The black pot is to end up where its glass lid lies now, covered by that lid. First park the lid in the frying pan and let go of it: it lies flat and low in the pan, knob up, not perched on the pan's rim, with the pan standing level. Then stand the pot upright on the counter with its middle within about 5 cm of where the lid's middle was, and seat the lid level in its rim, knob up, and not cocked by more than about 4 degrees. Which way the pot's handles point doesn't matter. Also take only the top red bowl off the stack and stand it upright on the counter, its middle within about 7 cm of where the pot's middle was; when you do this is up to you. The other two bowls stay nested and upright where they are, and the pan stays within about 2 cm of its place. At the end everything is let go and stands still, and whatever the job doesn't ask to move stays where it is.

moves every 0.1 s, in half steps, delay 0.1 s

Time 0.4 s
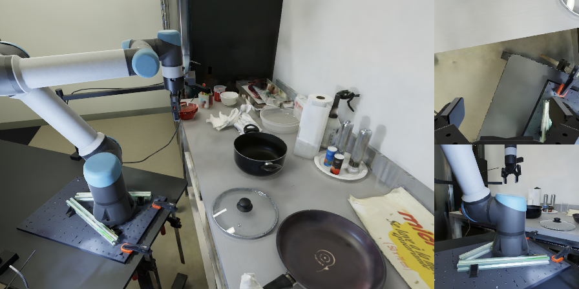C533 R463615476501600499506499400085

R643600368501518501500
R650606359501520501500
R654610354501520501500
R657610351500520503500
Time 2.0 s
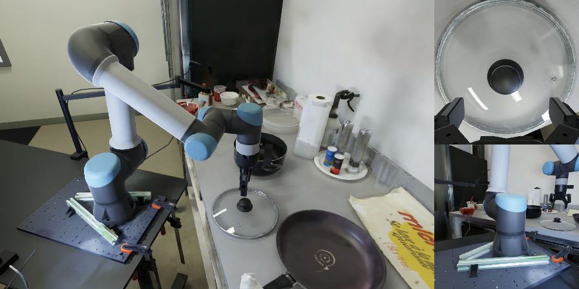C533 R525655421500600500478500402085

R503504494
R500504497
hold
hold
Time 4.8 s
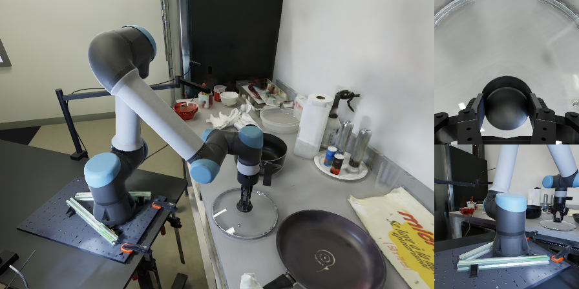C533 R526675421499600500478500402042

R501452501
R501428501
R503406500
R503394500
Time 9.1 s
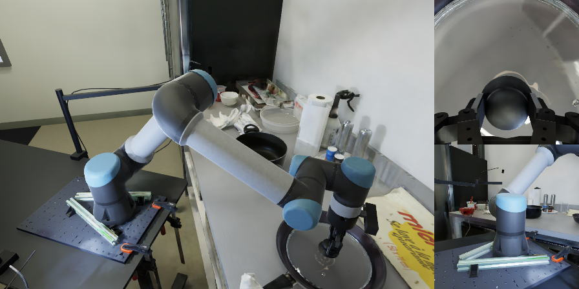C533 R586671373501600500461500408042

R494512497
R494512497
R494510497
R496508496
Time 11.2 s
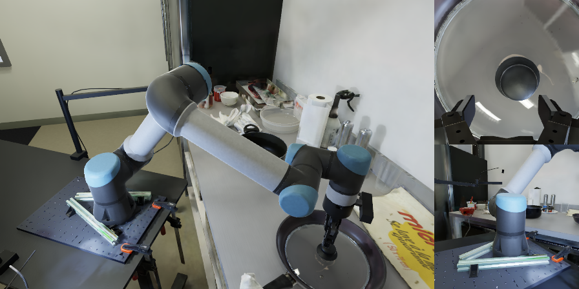C533 R581662381500600500458500409064

R397448697500514500491
R391454705500516500491
R388458711500516500494
R387460712500516500494
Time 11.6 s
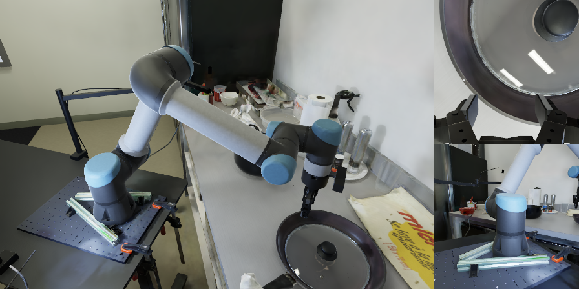C533 R569656405499600500453500412055

R385460714500516500494
R385462714500516500495
R385462714499516499494
R385462714500516497494
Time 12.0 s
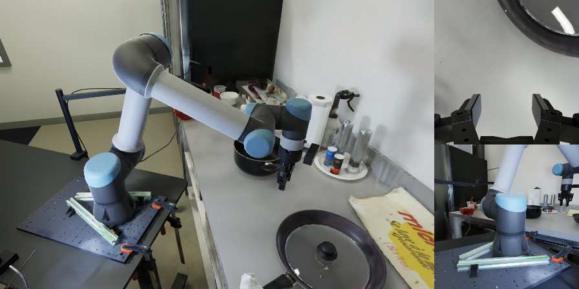C533 R556651430499600500447500415049

R384462712500516497494
R384462712501516499494
R391464699500514500495
R398466687500514500495
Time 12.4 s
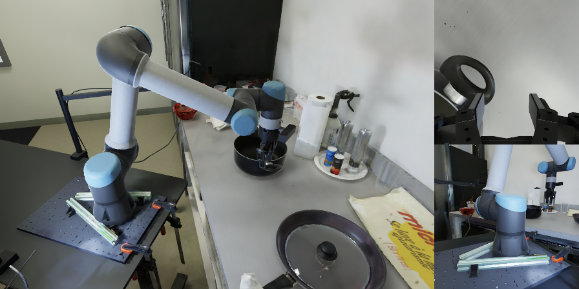C533 R543647455500600500441500419044

R418472650500512500500
R434478617500508500500
R455486576
R472492545
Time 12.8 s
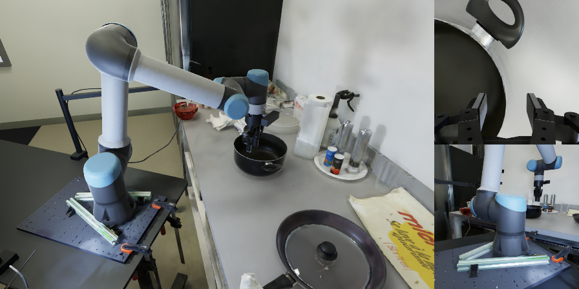C533 R533644473500600500438500422041

R483496523
R489498511
R493500504
hold
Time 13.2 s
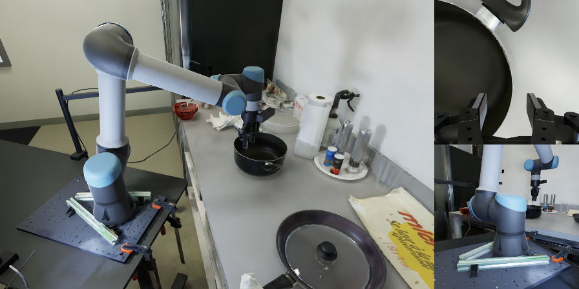C533 R531643476500600500437500422041

hold
R503500497
R504500496
R504500496
R503500497
R504500499
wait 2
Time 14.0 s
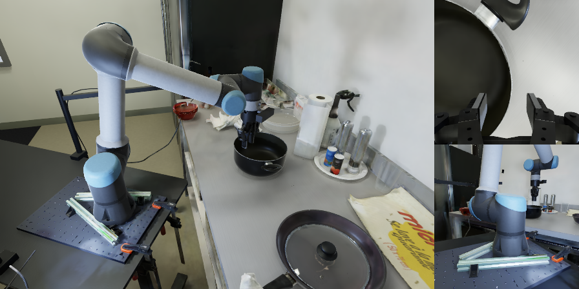C533 R531643476500600500437500422041

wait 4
R499508499
R497518497
R494536494500500500495
R492554492500500500495
R492568492500500500493
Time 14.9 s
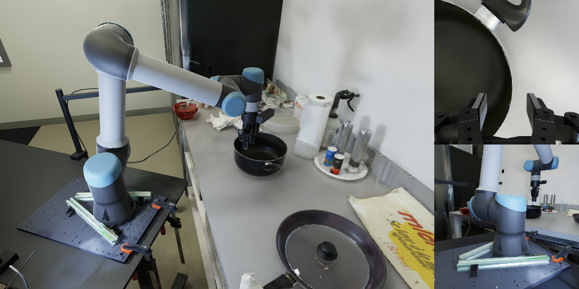C533 R531645475500600500437500422041

R490580490
R492582494
R493580496
R494576497
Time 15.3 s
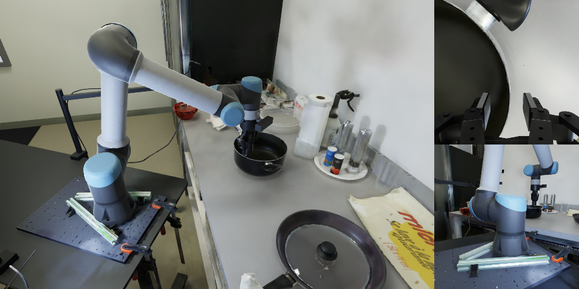C533 R531654475500600500437500422035

R494570497
R494558497
R496546499
R496530499
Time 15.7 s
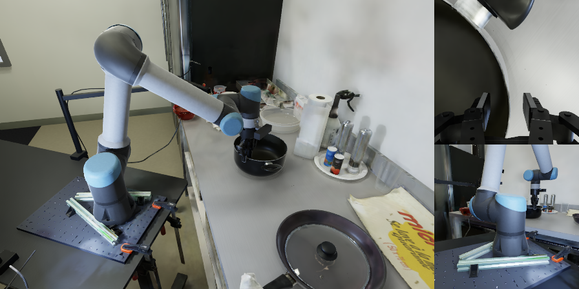C533 R531662474500600500437500422035

R496520499
R496508499501500501466
R496502499501500501466
R496500499500500500466
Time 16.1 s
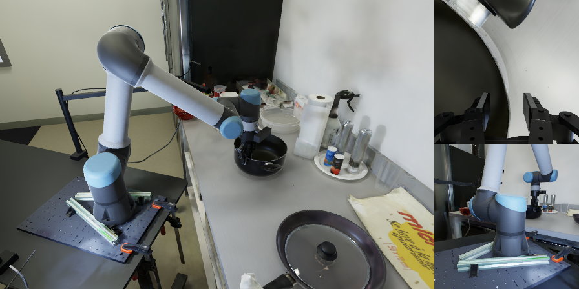C533 R531664474500600501437501422034

R496498499
R496498499499500501481
R496498499499500501495
R496498499
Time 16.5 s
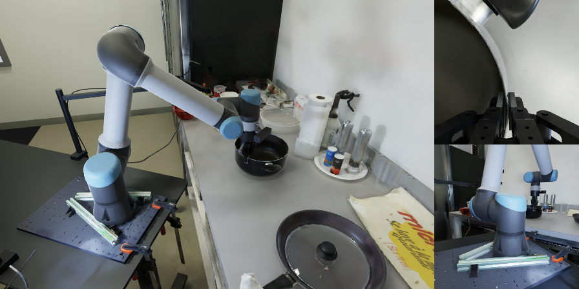C533 R531664474500600501437500422004

hold
R497494500
R499488501
R499472501
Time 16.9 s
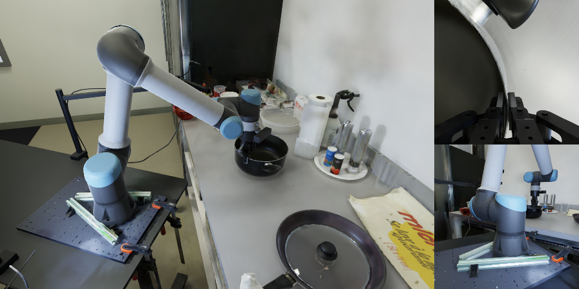C533 R530664474499600500437500422004

R500456500
R501444501
R501434501
R501440501
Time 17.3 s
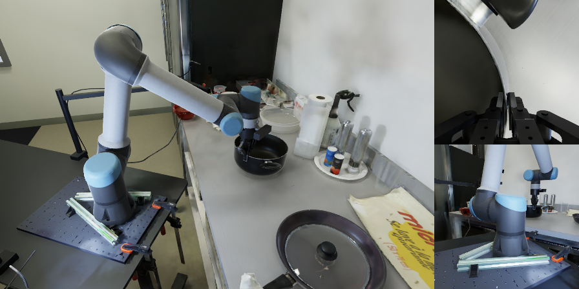C533 R530659474499600500437499422004

R503448503
R504462501
R504474501
R504484501
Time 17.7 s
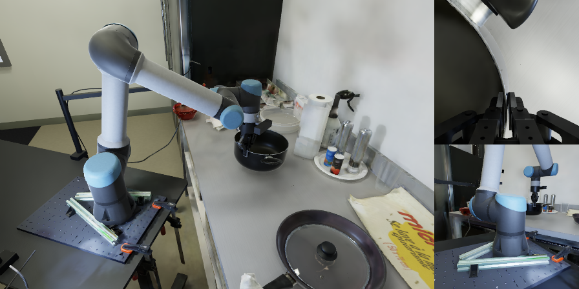C533 R530654474499600500437499422004

R504488501
R504490501
R504492501
R503494503
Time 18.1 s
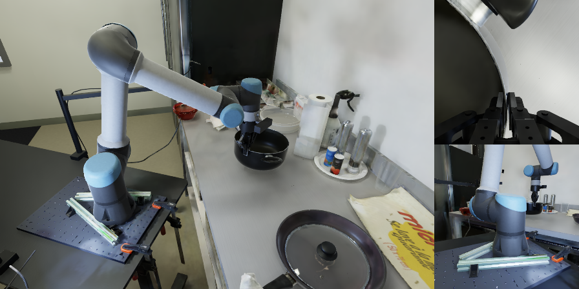C533 R530653474499600500437499422004

hold
hold
hold
hold
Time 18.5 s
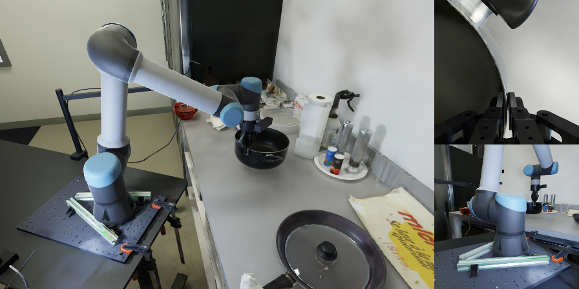C533 R530652474500600500437500422004

hold
R497502489
R493502479
R483502449
R476502422
R463504381
R453504349
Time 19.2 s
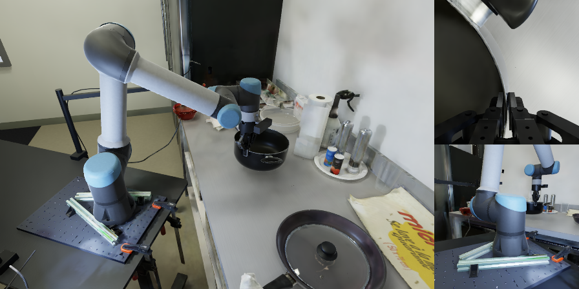C533 R528652468500600500437500422004

R445504320
R438504302
R434504292
R431504286
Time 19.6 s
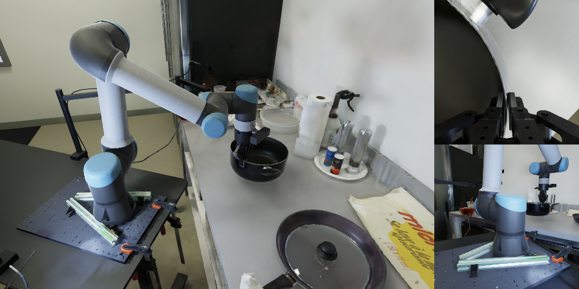C533 R522652447500600500437500422004

R429504285
R429504285
R431506298
R435508311
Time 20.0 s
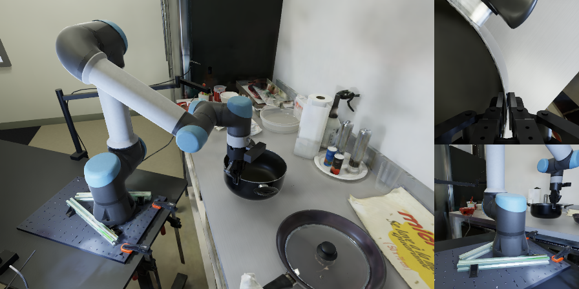C533 R515652421500600500437500422004

R445522340
R453532368
R465546408
R476554439
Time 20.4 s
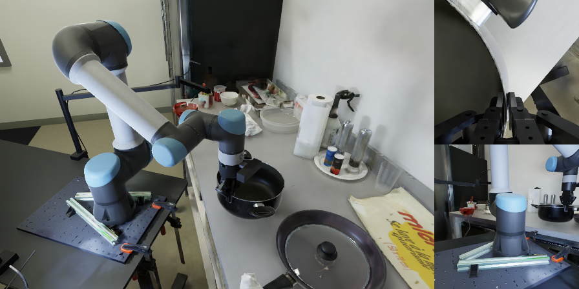C533 R509654402500600500437500422004

R483554466
R489552480
R492544492
R493534496
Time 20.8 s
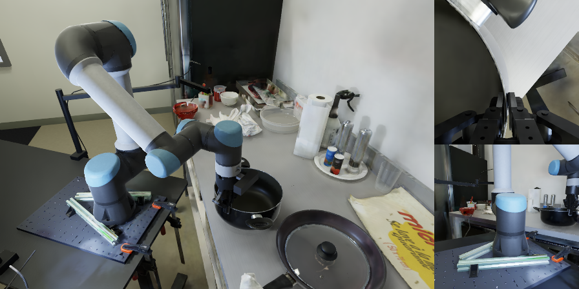C533 R508659398501600500437500422004

R493526499
R493518499
R494514500
R494510500
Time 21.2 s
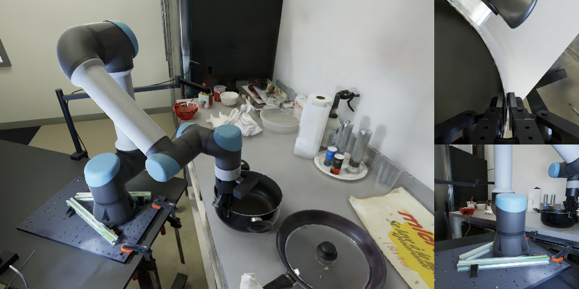C533 R508661398501600500437500422004

R494510500
R494508500
R494506500
R497504500
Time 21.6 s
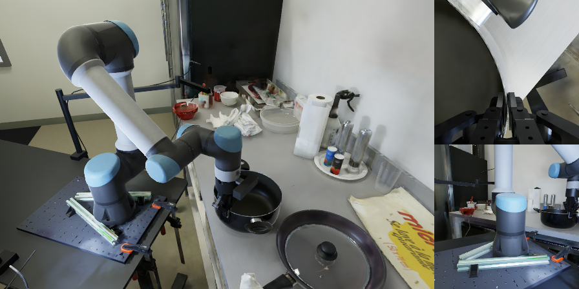C533 R507662398500600500437500422004

hold
hold
hold
hold
R500498500500500500530
